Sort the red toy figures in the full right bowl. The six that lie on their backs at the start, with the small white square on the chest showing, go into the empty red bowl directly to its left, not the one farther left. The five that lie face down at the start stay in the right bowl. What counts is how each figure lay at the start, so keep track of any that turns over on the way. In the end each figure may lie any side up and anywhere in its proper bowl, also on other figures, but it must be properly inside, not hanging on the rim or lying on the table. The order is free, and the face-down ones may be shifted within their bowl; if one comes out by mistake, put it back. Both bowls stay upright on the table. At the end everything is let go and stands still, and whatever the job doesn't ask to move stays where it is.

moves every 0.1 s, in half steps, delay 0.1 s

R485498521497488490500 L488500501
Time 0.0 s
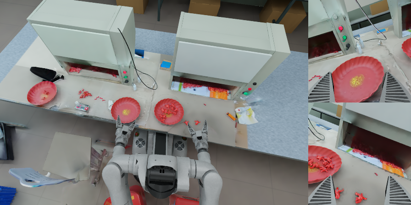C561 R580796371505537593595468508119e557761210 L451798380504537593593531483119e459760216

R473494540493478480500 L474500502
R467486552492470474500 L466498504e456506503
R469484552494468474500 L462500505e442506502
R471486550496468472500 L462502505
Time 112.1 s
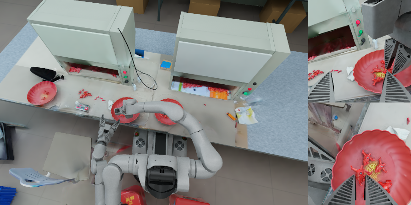C561 R445818393481596521483475595020e534722351 L421798382504537593593531483119e433759219

R492526501
R494524500
R496522494e498524496
R498520494e498518496
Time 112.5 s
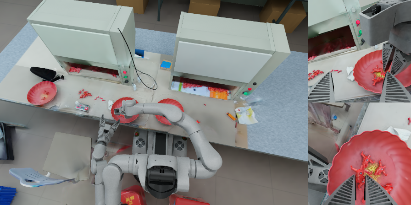C561 R443821394481596522482475595020e532728349 L421798382504537593593531483119e433759219

R498518496e498518496
R498518496
R498518494
R499516492e498516496
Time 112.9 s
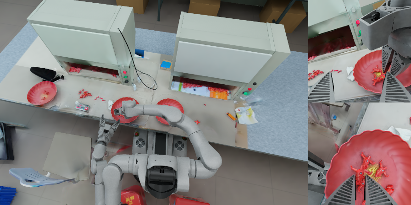C561 R443823395481596522482475595020e532732348 L421798382504537593593531483119e433759219

R499510492498500500514e500504498
R500504496500500500514
R500502504502500500510
hold
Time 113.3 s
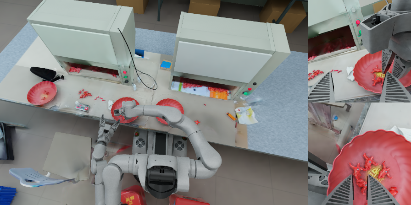C561 R442824393480596521483476595032e531734347 L421798382504537593593531483119e433759219

hold
hold
hold
hold
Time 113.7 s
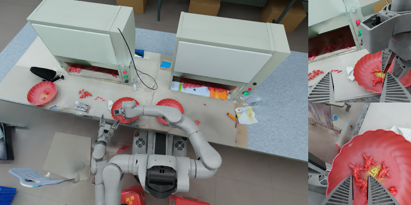C561 R443824394480596521483475595033e532734348 L421798382504537593593531483119e433759219

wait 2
R504490496
R506478494
R509448491
R515426489
R521410489
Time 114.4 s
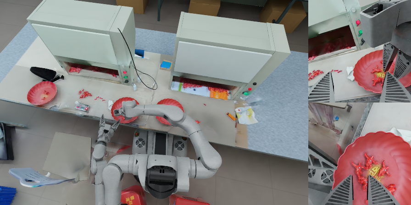C561 R444818391480596520482476595033e533731349 L421798382504537593593531483119e433759219

R523402488
R516436497
R508476503
R502496500
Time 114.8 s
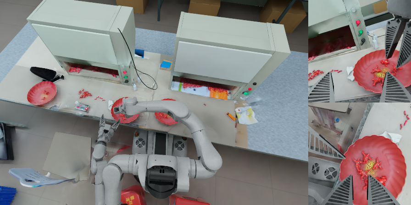C561 R447805389480596522482475595033e537723352 L421798382504537593593531483119e433759219

hold
hold
hold
hold
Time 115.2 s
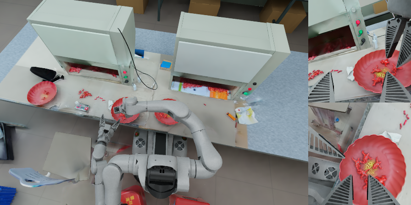C561 R447805389481596521482475595033e537723352 L421798382504537593593531483119e433759219

hold
hold
hold
hold
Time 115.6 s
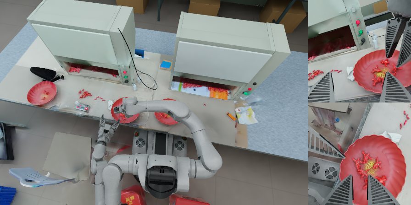C561 R447804389480596521482475595033e537722352 L421798382504537593593531483119e433759219

hold
hold
hold
hold
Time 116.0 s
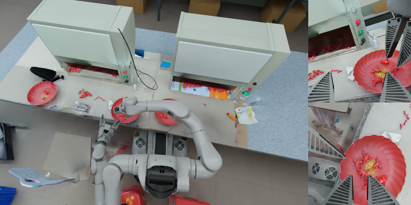C561 R447804389480596521483475595033e537722352 L421798382504537593593531483119e433759219

done
